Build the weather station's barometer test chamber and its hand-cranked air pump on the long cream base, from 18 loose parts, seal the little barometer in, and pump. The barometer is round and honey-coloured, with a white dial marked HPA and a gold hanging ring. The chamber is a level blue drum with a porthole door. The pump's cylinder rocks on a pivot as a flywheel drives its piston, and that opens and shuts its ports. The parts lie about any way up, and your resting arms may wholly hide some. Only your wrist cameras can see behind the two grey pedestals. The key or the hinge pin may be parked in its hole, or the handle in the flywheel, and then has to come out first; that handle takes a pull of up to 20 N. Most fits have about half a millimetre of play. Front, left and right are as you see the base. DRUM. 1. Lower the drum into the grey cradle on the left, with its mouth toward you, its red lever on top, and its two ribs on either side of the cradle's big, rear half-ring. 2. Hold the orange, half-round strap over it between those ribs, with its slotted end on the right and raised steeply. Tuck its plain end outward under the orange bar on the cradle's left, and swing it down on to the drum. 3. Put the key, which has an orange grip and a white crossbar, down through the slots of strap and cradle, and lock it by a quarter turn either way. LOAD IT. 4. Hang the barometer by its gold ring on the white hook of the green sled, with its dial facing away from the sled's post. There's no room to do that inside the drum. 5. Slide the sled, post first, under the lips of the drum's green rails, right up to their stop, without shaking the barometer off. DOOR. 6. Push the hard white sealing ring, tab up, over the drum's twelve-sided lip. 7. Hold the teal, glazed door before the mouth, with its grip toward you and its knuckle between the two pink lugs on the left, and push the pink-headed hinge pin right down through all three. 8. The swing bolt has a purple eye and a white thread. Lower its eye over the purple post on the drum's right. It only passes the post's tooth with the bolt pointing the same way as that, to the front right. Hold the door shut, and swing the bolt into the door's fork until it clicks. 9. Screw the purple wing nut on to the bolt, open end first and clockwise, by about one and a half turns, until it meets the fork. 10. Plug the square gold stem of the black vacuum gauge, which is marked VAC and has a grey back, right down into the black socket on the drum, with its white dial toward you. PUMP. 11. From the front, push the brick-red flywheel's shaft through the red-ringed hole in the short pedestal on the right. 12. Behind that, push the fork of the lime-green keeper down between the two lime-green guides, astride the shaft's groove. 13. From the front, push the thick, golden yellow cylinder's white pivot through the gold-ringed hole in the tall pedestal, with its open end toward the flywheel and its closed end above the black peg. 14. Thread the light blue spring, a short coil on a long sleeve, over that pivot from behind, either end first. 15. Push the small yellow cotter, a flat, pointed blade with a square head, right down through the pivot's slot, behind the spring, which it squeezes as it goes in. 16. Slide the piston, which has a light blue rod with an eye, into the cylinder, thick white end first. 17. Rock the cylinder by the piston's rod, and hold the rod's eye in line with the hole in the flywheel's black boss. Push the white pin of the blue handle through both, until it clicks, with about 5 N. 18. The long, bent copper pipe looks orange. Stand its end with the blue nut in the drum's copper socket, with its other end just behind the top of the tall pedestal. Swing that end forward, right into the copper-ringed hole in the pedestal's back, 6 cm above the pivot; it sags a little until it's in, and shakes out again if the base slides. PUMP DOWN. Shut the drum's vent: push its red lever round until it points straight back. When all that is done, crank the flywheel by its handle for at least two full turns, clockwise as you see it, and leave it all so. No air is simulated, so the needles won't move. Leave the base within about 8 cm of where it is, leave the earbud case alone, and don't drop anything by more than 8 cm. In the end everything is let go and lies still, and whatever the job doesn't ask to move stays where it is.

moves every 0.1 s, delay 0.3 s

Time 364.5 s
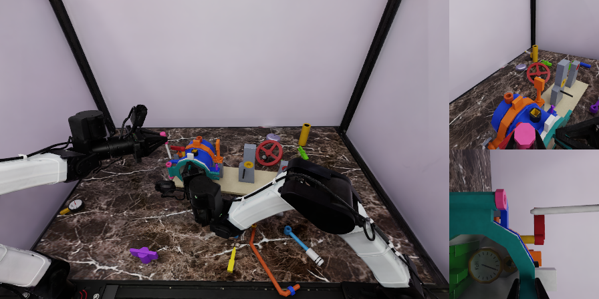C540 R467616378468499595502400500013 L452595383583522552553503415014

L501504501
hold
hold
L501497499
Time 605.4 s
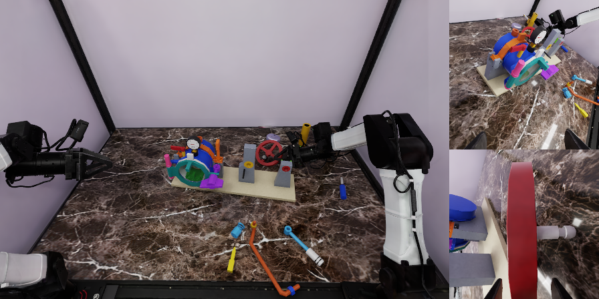C540 R546645411412542521547581535027 L416600363584538539553459426070

R501501499499500499490
R501501499499500500490
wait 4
R501488500
R500476500
R501457495501500499490
R501440491503499498490
R500422484508498496490
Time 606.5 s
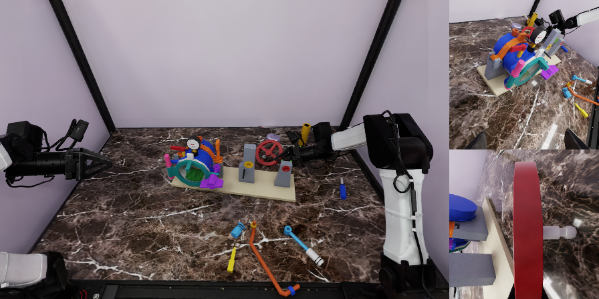C540 R546645411412543520547582533012 L416600363584538539553459426070

R499428489511497498490
R498424485514495498490
R498428477515494497490
R499427468515493495490
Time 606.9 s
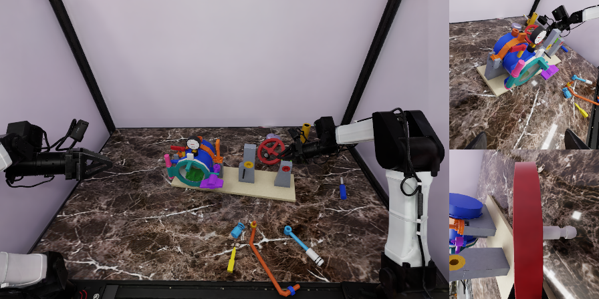C540 R547633406414547520551580531012 L416600363584538539553459426070

R500424457518492492490
R501426448520490491490
R503447445521488489490
R504469444519487488490
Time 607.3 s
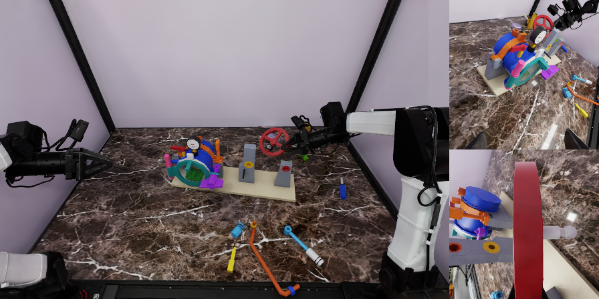C540 R547617399416550520554575539012 L416600363584538539553459426070

R504488457514489489490
R504501461514488488490
R505505463517487487490
R507510461520484486490
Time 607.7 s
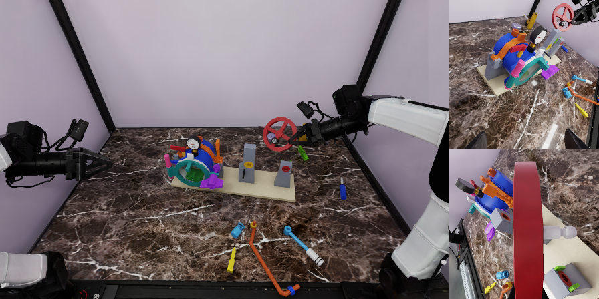C540 R548605383420557519557560557012 L416600363584538539553459426070

R507510461523483486490
R508511467524481486490
R508516470523481486490
R508517475522480486490
